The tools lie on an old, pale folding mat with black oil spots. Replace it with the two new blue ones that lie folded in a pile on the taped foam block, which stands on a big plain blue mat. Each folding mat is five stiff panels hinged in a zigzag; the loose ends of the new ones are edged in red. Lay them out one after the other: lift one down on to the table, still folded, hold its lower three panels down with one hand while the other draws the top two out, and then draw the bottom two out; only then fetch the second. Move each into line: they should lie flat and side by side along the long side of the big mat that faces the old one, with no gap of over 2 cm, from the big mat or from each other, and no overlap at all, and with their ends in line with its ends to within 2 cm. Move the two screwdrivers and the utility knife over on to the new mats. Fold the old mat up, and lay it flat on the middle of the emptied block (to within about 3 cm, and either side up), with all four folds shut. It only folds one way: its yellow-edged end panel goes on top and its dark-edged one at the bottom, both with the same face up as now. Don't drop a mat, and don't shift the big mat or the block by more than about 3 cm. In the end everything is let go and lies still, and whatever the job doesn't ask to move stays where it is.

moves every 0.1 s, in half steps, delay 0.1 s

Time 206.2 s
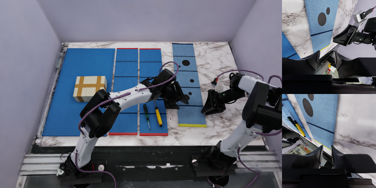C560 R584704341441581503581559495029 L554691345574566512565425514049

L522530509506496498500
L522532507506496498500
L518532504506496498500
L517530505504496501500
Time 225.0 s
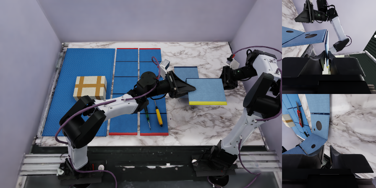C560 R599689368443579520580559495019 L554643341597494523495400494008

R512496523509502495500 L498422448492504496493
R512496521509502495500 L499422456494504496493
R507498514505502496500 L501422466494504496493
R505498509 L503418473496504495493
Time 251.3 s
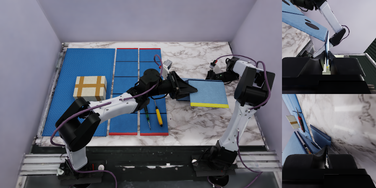C560 R587708379430569518570572500000 L555645339598503521503400501008

R536440470492504526522 L501542527
R514430455489504536514 L502564542
R492432454487502541520 L503580550
R480432461489504542508 L499582556
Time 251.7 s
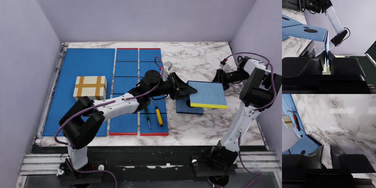C560 R600706377434572520574568502023 L556650341598504521504400501008

R469436477491506539505 L496578554
R462442488492506537500 L497570552504502494493
R458446496494508536500 L497564539506502494493
R460446501494510536500 L501562532506504494493
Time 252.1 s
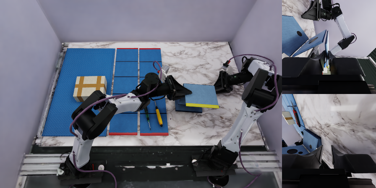C560 R602705373432571517572569502029 L556666348597507521506400504008

R460448501494510536500 L500548542507502495493
R461448503493512534500 L501538557507502495493
R461452503495512534500 L503526580508502497493
R464460500494510532500 L501522593506502500493
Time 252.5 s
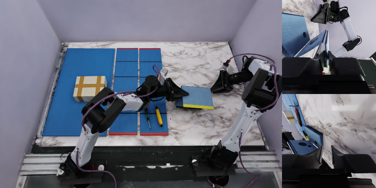C560 R601702373429569517570572501029 L557677355598507521507400504008

R468466501495510527500 L499518575
R475472502497508522500 L497534569498502507493
R482480504501506515500 L499550562496504512493
R489488506501504510500 L502552554494504513493
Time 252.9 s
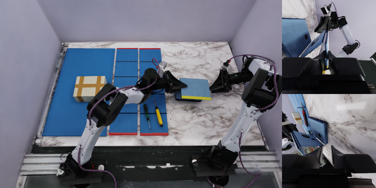C560 R598699372424563517564577497029 L557678366597506522506400500008

R494494506504502505500 L498562549491502516493
R497498503 L494562543490502519493
L494558538492502518493
L496552531493504515493
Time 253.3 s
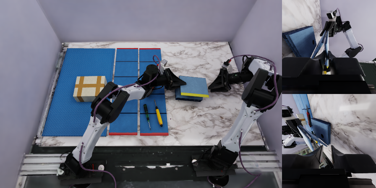C560 R596698373422560519560580496029 L558684373597511522511401501008

R502504499 L494550524493502515493
R502504499 L492546520492502513493
R502504499 L493542515492502513493
R502504499 L493538515491502512493
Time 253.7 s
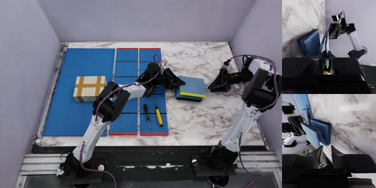C560 R596698373422560519560580496029 L558689376596516521516401502008

R502504499 L493536515491502512493
L493536515491502512493
L493536515493502511493
L491530512493502509493
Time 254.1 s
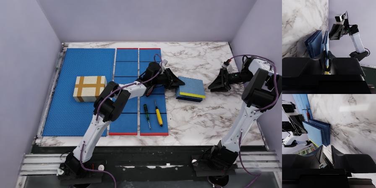C560 R596698373422560519560580497029 L558692377596520521520402503008

L491526510494502506493
L488526508494500506493
L490526508494500506493
L488526508494500506493
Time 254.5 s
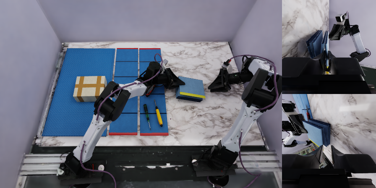C560 R596698373422560519560580497029 L559692378596521520521402503008

L488526508494500506493
L490526508494500506493
L491524505496500506493
L494524502495500504493
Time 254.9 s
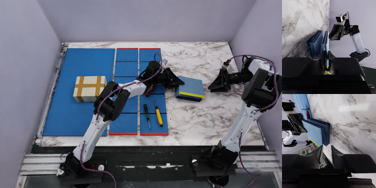C560 R597698373422560519561579497029 L558693378596522519522402504008

L497522499
L497520499
L499520498
L499520498
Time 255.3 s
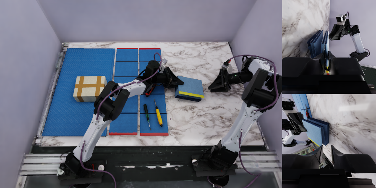C560 R597698373422560519561579497029 L558693379596522519522402504007

L499518498
L499518498
L499516498
L499514498
L499514498
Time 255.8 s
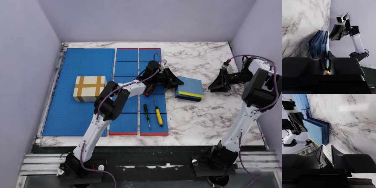C560 R597698373422560519561579497029 L557693379596522519522403506007

L499512498
L499512498
L499512498
L499510498
L499510498
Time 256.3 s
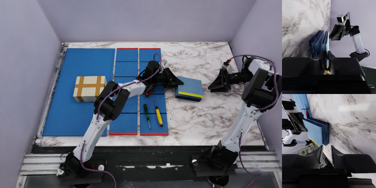C560 R597698373422560519561579497029 L557694379596522519522403505007

L497510499
L498510501
L498510501
L498508501
L499508498
L498508501
L498506501
L498506501
L500506500
L500506500
L498504501
L498504501
L498504501
L500504500
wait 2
L494506502499498509514
R498498501 L488508502497498516500
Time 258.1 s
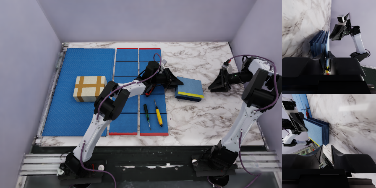C560 R597698373422560519561579497029 L557695379595523519523403505008

L484510503497498522511
L490470501497502516500
L488474502493502522505
L485480501489500527506
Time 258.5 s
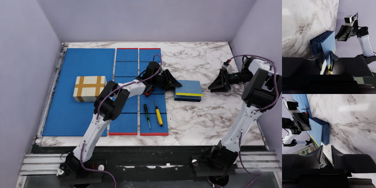C560 R597698373422560519561579497029 L555700379592533519533406505019

L477482502489498529507
L471486502486496533505
L460480501485494531500
L455476503485494529500
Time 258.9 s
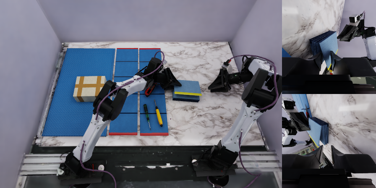C560 R597698373422560519561579497029 L554700379588544517544410504024

L444456505487494524500
L439436509488492521500
R493504498499500503500 L436410510493492517500
R489508500497500503500 L436384512498490511500
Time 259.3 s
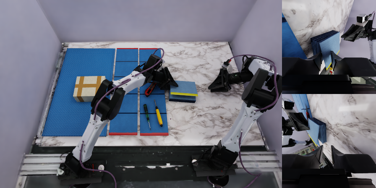C560 R597698373423560519561579497029 L547700378582556513556417509026

R487508500 L454380514504492505500
R477514502496498506512 L455360512513490502500
R480512503496500506512 L474362518517492494500
R473518503494500508509 L468348518523492494500
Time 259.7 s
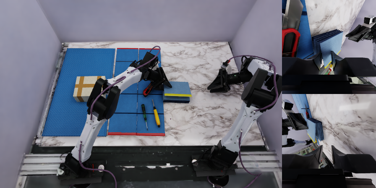C560 R595699373422560517560580496036 L539699376574567509565426515028

R482516504496500508500 L478354523521492488500
R487514505496502508500 L490360525521492482500
R485516505497502510500 L494352524523492481500
R487516505497502510510 L505354521522492477500
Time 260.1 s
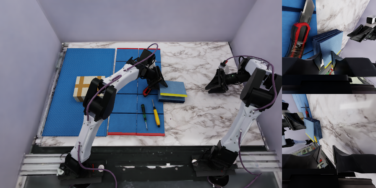C560 R593699372421560516560580496040 L533697375569572510570430514028

R487518505496502508510 L510356522522492477500
R489518504496502508508 L515358524520492474500
R491518503496502508500 L519360525520494472500
R493516505496502508500 L521360524520494472500
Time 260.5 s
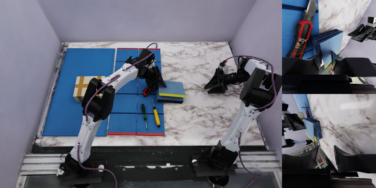C560 R592699373421559516559580496050 L531696375567573511572432514028

R493516505496502508500 L522360526522494471500
R486522503494500508500 L507356521525492474500
R482526502494500508500 L495356517526492478500
R479526501493498509500 L489372510526494484500
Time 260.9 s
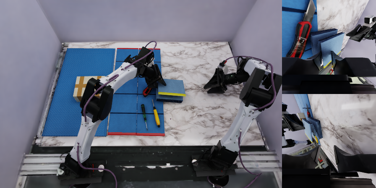C560 R591700373420557516557582495050 L530691376568572514571431513028

R481520500494500506500 L487400507521494488500
R485518499496500506500 L491432503516496492500
R487516500495500504500 L491452499511498494500
R489516500495500504500 L494454500511498494500
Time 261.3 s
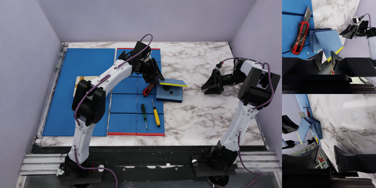C560 R588702373418556514555583494050 L526682376568570522570430509028

R489516500495500504500 L494448500513500493500
R489516500495500504500 L493442498513498493500
R490516497495500504500 L493440498512500492500
R493514498495500504500 L499444498510500492500
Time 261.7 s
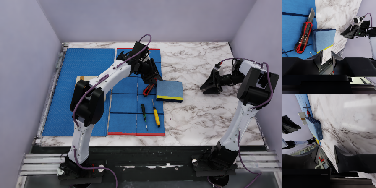C560 R587702373418555514555584494050 L524682376566572523572431508028

R497514497 L504450499509500490500
R499512496 L508454499507500489500
R499512496 L510456499507500489500
R499510498 L511452500507500489500
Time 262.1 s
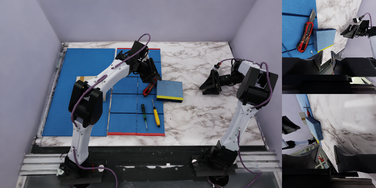C560 R586703373417554514554584493050 L523681376565572524573432507028

R499510498 L511452500507500489500
R499506498 L511454500507498489500
L511462500505500490500
L511476500503500490500
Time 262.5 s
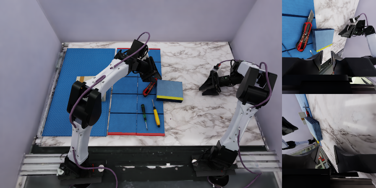C560 R586704373417554513553584492050 L523677376566570526572430505028

L509494501
L508506499
L504510499
L501512497
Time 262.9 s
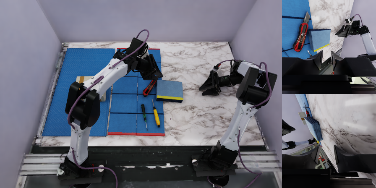C560 R586704373417554513553584492050 L524673376569567527569427504028

L500512500
L500510500
L500508500
L500508500
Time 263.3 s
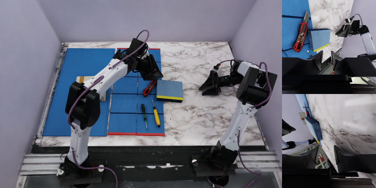C560 R586704373417554513553584492050 L524674376569567527569427505028

L500508500
L500508500
L500508500
L501508502
L500508500
L498508501
L499508503
L498508501
L500506500
R502462499 L500506500
R502426499 L500506500
R483416500 L500506500
R463416505506498498500
R436444506506496498500
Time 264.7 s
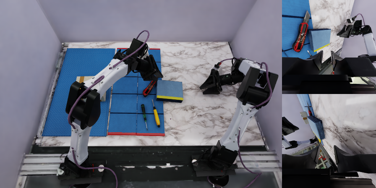C560 R586699373416553512553584491050 L524675376569567527569428505028

R415476505
R420502503
R429522508
R443524518506502498500
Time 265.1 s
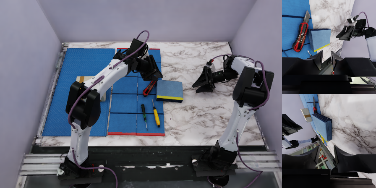C560 R573695371416553507553585491050 L524675376569567526569428505028

R453520523510504499500
R462514524512504498500
R469514521512504498500
R477512519512502498500
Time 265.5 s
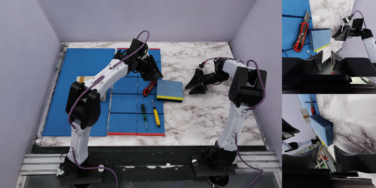C560 R565699372416553506553584490050 L524675376569567526569428505028

R484510521512502498500
R487510517512502498500
R488510515510502499500
R489512510508502499500
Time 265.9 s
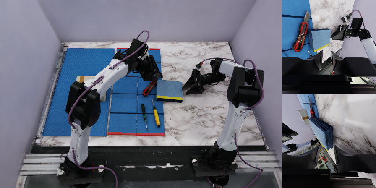C560 R562702373416554507553584491050 L524675376569567526569428505028

R489512510508502499500
R489512510508502499500
R491508510508500499500
R495504510508500499500
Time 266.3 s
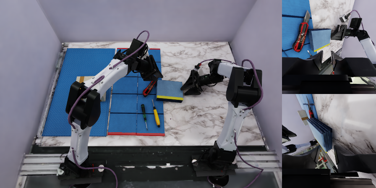C560 R560704373416554507553584491050 L524675376569567526569428505028

R498502511508500499500
R499502509506502500500
R499500509506502500500
R501502508506502500500
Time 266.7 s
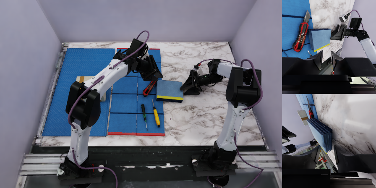C560 R560704373416554508553584491050 L524675376569567526569428505028

R500500506
R499498504
R501496504
R501496502
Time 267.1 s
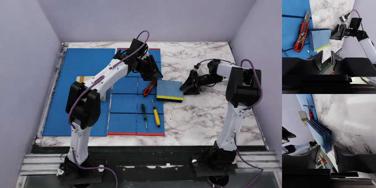C560 R560705374416554509553584492050 L524675376569567527569428505028

R501494502
R500494500
R500494500
hold
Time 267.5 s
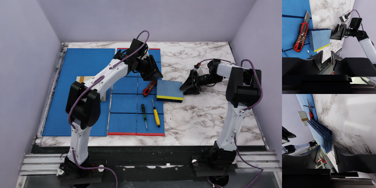C560 R560704374416554510553584493050 L524675376569567527569428505028

hold
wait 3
R492502494498496501500
R485504493498494501500
R480504490498492501500
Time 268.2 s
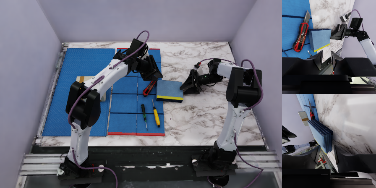C560 R560704374416554510553584494050 L524675376569567527569428505028

R480504492498492501500
R482504492498494501500
R485504493498494501500
R485504493500494500500
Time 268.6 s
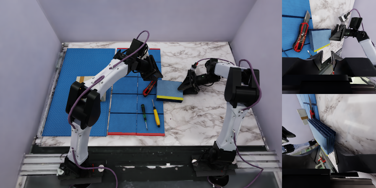C560 R557704373416553507553584495050 L524675376569567527569428505028

R485504493500494500500
R489504493
R494504496
R497504497
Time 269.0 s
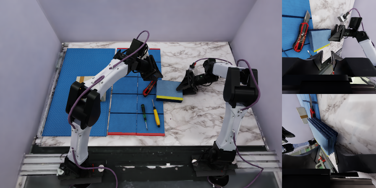C560 R555704373416553505553585496050 L524675376569567527569428505028

R499504496
R499504496
R499504496
R499504496
R499504498
R499504498
R499504498
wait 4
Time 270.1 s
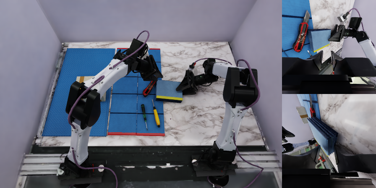C560 R554704373415553505553585497050 L524675376569567527569428505028

R500504500497500499460
R500504500497500499460
R500504500497500499460
R502504499499500498464
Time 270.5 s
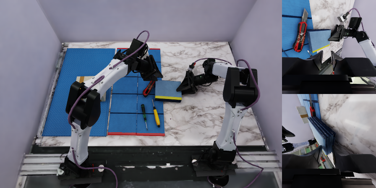C560 R554704372415553505553585497037 L524675376569567527569428505028

R503504501499500498464
R504504501499500498464
R504504501
R503504501
R503504501
R503504503
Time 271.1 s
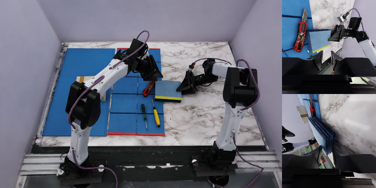C560 R554704372415553504553585497036 L524675376569567527569428505028

R503504503
R503504503
R503504503
R501504502
R501504502
R501504502
R503504503
R503504503
R501504502
R500504500
hold
R506492500499500496490 L472488493505498509500
R511482500499500492490 L446478485512494515500
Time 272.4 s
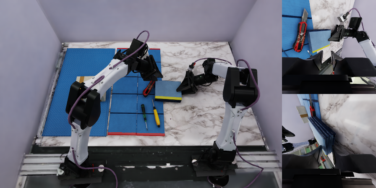C560 R554703372415553504553585497036 L524675376569568527569428505028

R515472499498500488490 L422468477518492521500
R525466493497498486490 L406444474523492524505
R533462486498496484490 L399426479530492523505
R543460483498494482490 L400430481530492523500
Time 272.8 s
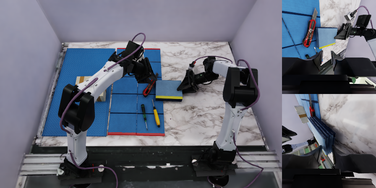C560 R555702373418557503557582498036 L515674373562572532575434503030

R555460476500490481490 L398448475526492527500
R565458473502488480490 L397462473523492528500
R568460470502486480490 L397466473521492531500
R564460466502482480490 L398464475521492531506
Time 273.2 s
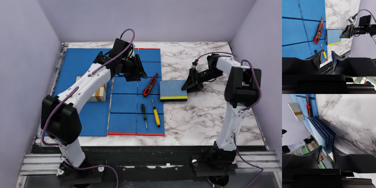C560 R562700372423564500564577500036 L502665370553572544581442496032

R557458463500480483490 L398460475521492531506
R550452461499480485490 L397462473521492529500
R546454456498478484490 L394464472521492529500
R545454452498478482490 L394466470521492531500
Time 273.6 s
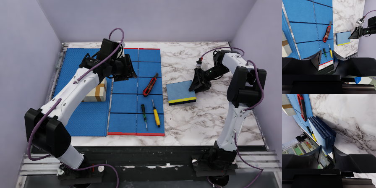C560 R571697369431572494572569507036 L488659367543572554588453493037

R542452451500476481490 L396466471521492531500
R540450452503476478490 L398464470521492531505
R539446454506474475490 L398466470520490531505
R540442456510474473490 L396468471520490531500
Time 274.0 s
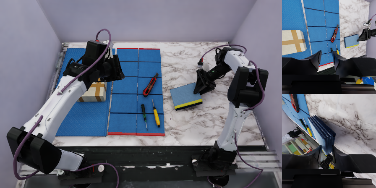C560 R576695364439578485577563514036 L474653363533570564593465491040

R532442459513476470490 L396468471520490531500
R519444459513478470490 L396470471519492529500
R511446458513478470490 L398468470519492529500
R499458462508484480490 L429480479512494523500
